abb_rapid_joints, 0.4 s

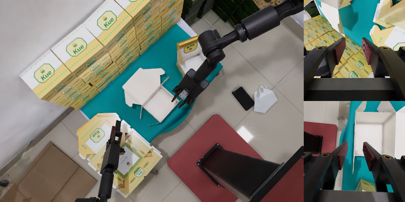R joints -28 65 14 -75 85 47 -31, 388 -27 120, -4 41 -91, 100 7 -2, 36. L joints 81 56 -55 -85 130 -11 -59, 503 254 140, 55 -57 -61, -4 71 -71, 38. Camera 378 154 1204, 9 -9 -99, -70 -72 0
T_ROB_R: MoveAbsJ [-28.1,64.9,13.7,-75.2,85.1,47.2,-31.2], vmax, fine, tool0;
T_ROB_R: g_MoveTo 35.8;
T_ROB_L: MoveAbsJ [80.7,56.4,-55.4,-84.9,130.5,-10.8,-58.6], vmax, fine, tool0;
T_ROB_L: g_MoveTo 37.8;

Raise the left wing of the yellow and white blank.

Stop;
